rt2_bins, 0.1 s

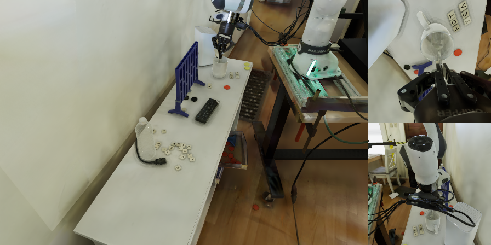R 391 -144 138, 23 28 -93, -79 61 -1, 12. Camera 566 1070 825, 1 -72 -69, -100 0 -1

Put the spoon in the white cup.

0 128 128 128 128 128 128 255
